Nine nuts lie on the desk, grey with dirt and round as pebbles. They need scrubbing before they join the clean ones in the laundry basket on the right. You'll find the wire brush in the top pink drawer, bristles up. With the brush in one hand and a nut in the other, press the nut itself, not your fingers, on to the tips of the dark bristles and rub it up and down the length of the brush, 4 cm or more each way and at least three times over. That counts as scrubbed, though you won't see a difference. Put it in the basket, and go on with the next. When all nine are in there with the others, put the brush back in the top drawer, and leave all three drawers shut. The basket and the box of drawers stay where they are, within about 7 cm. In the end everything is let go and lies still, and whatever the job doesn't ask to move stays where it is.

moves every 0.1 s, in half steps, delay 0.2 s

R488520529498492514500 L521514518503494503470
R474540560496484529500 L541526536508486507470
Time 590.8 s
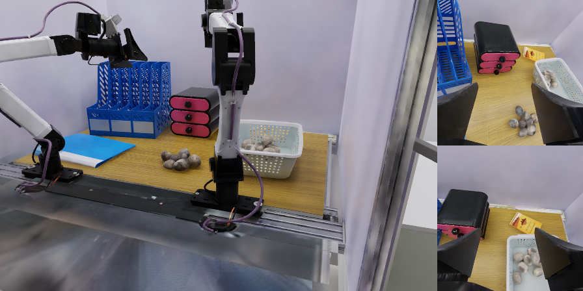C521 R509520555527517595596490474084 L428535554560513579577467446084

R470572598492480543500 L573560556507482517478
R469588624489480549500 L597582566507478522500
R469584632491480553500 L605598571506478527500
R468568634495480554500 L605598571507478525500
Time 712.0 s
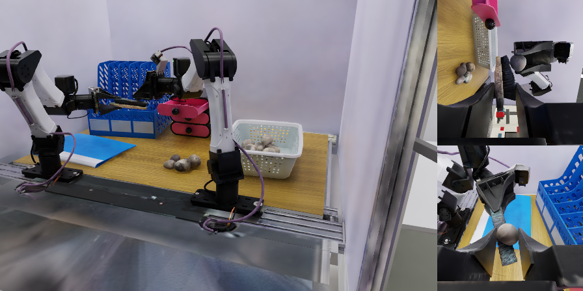C521 R424564548403500525525506597032 L410572548594502533502400501032

R443534477490482494490 L504502495
R448536478491482495490 L504500495
R501548474487492491490 L503500497
R553560470481502489490
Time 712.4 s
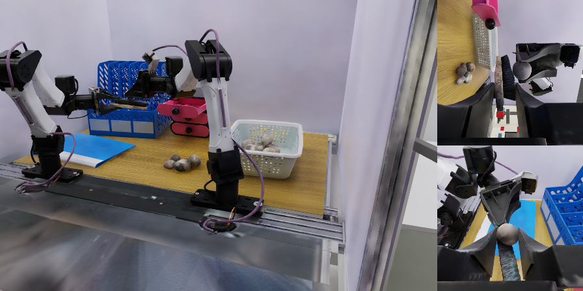C521 R415562548402498520520504598032 L410572548595502532502400501032

R586566469476510487490
R603568468473514485490
R605568483472516486490 L492496509
R594566487474516488490 L492496509
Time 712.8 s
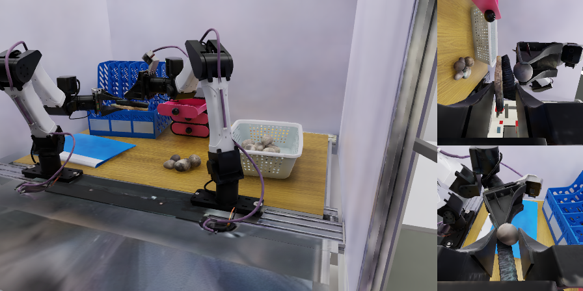C521 R418563545402498521521504598032 L412573545596503528502400503032

R536552486479502490490 L492496509
R482538487485490492490 L493496508
R455532485488484492490 L496496505
R447530488490484494490
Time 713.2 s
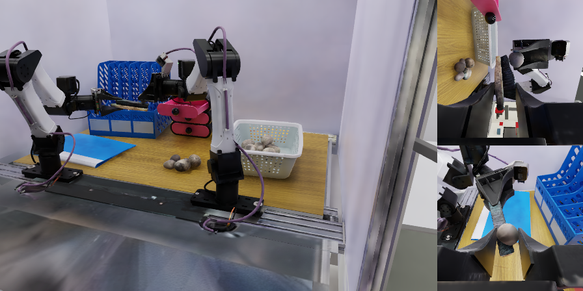C521 R429565546404501528528507596032 L411573546596503529502400503032

R442530478490482494490 L504498495
R442532476491482495490 L505498494
R443532477491482495490 L505500494
R445534478492482493490 L504500495
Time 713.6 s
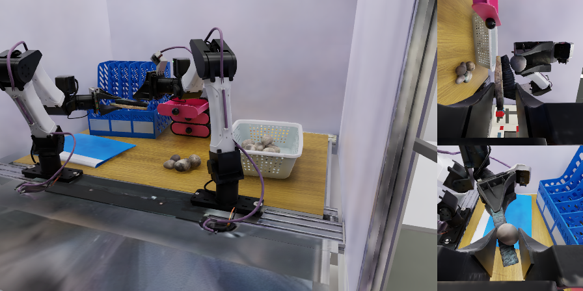C521 R423564548403500524524506597032 L410573548595502532502400502032

R445534478492482493490 L504502495
R446534477491482492490 L504500495
R470540476488486492490 L502500494
R493546478487492491490 L501502496
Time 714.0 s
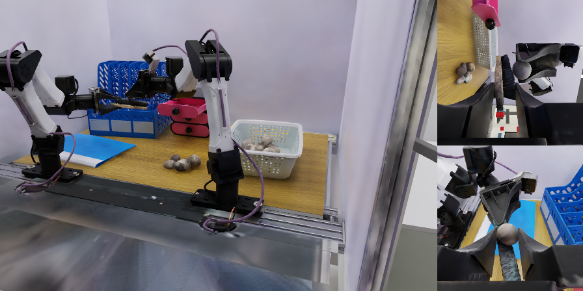C521 R415563548402498520520504598032 L410572548595502532502400501032

R503546479487494491490 L501502496
R503548479487494491490
R503548479487494491490
R503548479487494491490
R503548479487494491490
R503548479487494491490
R503546479487494491490
R503546479487494491490
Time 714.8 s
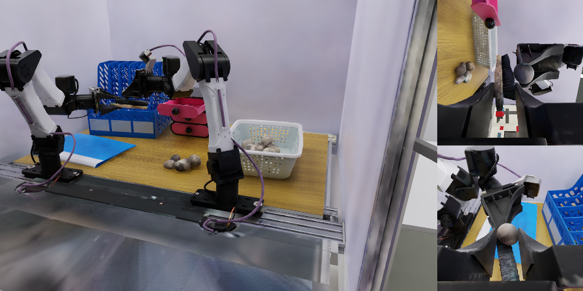C521 R413562548402498518518503598032 L410572548595502532502400502032

R503546479485494490490
R503546479485494490490
R503546479485494490490
R503546479485494490490
R523530477488498492490
R541512475491500495490
R568508474491506495490
R586502477491512495490 L496500507
R604502487491518495490 L494502513499494502490
R610500493492520493490 L492502515497492500490
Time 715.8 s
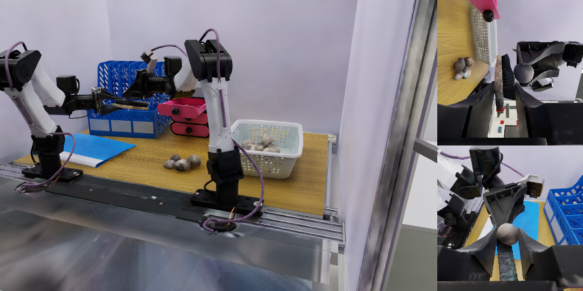C521 R416562545402498519519504598032 L412572545596502527502400501032

R618474486494526492490 L494504513497494500490
R625450479498530490490 L496504510497494500490
R646476452477538477490 L499504507
R663516430458544466490 L500504506
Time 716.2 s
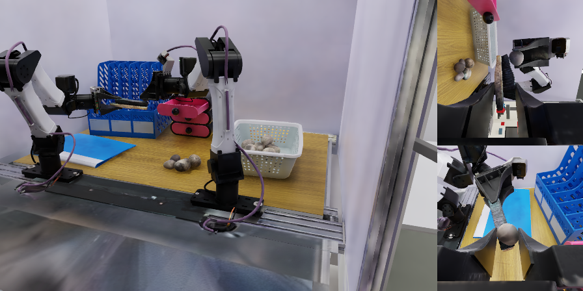C521 R433563545405504531531510595032 L411572546596502529502400501032

R673562415441550459490 L499504504
R674592408429550454490 L500504503
R671604408426552454490 L500504503
R669598404426550454490 L502504501
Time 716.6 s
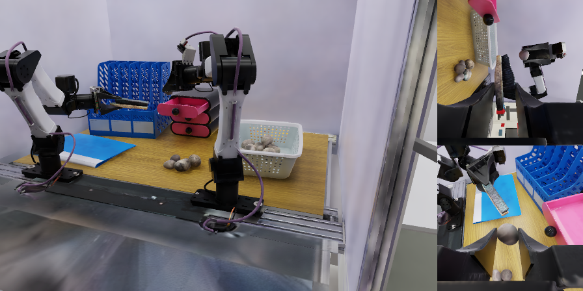C521 R457558537416519550553515584032 L411572546595502530502400500032

R668578408433550455490
R668554411440548456490
R667546415444548454490
R667544415444550454490
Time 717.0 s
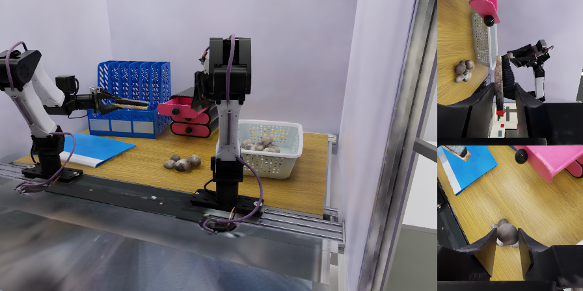C521 R483571527440554558578527556032 L411572547595502530502400501032

R667550428449552455490
R667556439450554457490
R645582459458552460490
R622596479468550464490
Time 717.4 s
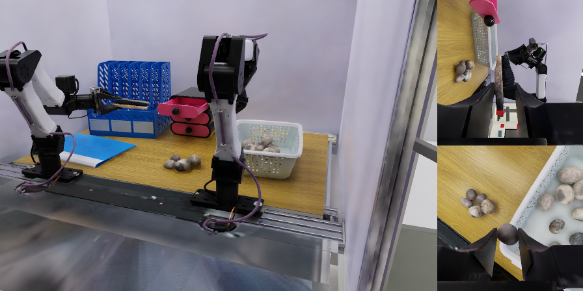C521 R506576519466576556594520529032 L411572547595502530502400501032

R578616493480540472490
R547634501486534477490
R526630504490528484490
R515618508493522486490
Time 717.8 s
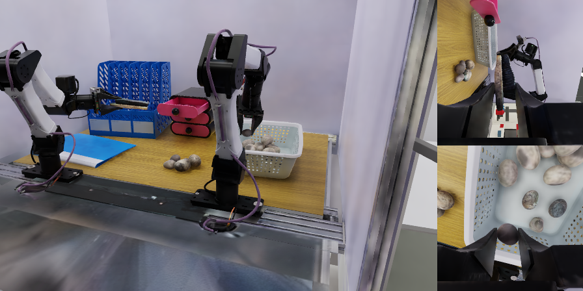C521 R524593513494591541600506501032 L411572547595502530502400502032

R505588507495514490490
R498566499495510493490
R502534501500506497490
R502516501
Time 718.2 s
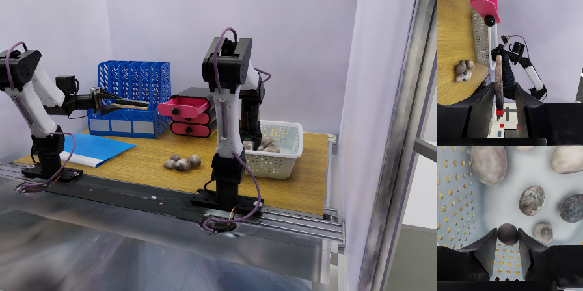C521 R525611511501594533600502493032 L411572547595502530502400502032

R503506503
R502506501
R500506497
R501506496
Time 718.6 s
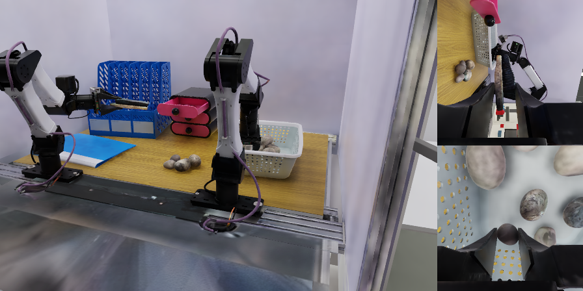C521 R525614511502595532600500492032 L411572547595502530502400501031

R501506496
R500504497
hold
hold
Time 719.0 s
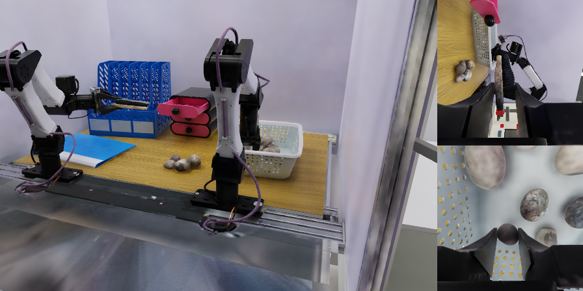C521 R525615511502595532600501491032 L411572547595502530502400501031

hold
hold
R500500500500500500514
R500498500500500500514
R500498500500500500513
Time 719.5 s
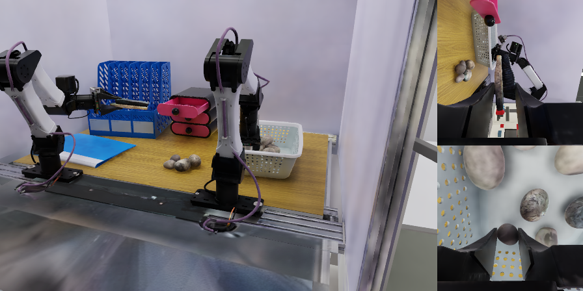C521 R525615511503595533600501490032 L411572547595502530502400501031

hold
hold
hold
hold
